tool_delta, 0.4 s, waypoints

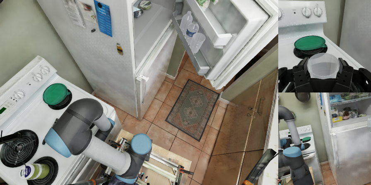R -438 948 327, -53 32 78, 83 0 56, 61. Camera 1074, 0 89 45, 100 0 0

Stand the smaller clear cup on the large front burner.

R491500503500500499460
